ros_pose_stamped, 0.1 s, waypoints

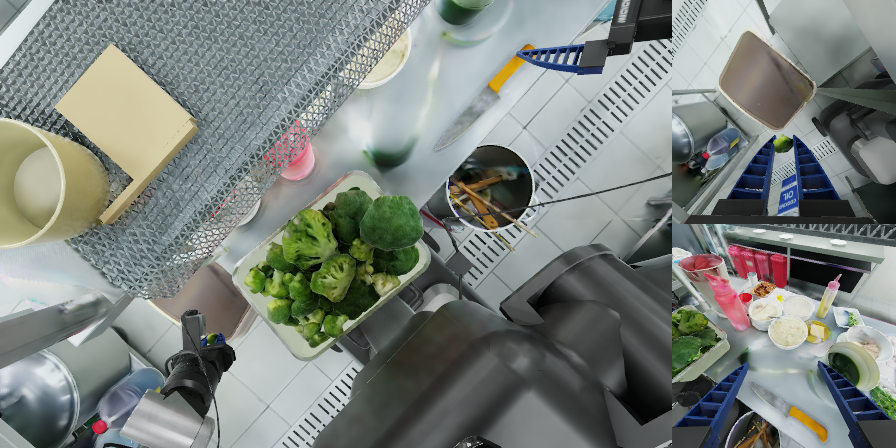R 234 -509 289, 70 40 -59, 49 -87 0, 102. L 268 287 -22, 18 -2 -98, -61 -79 -10, 24. Camera 255 -118 752, -2 1 -100, -74 -67 1
right_pose: {position: {x: 0.2341, y: -0.5092, z: 0.2888}, orientation: {x: -0.862, y: -0.228, z: -0.439, w: 0.116}}
right_gripper: {position: 0.1022}
left_pose: {position: {x: 0.2682, y: 0.2874, z: -0.0221}, orientation: {x: -0.942, y: 0.325, z: -0.087, w: 0.021}}
left_gripper: {position: 0.0240}

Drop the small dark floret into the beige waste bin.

left_pose: {position: {x: 0.2687, y: 0.2886, z: -0.0645}, orientation: {x: -0.946, y: 0.305, z: -0.106, w: 0.026}}
left_gripper: {position: 0.0173}
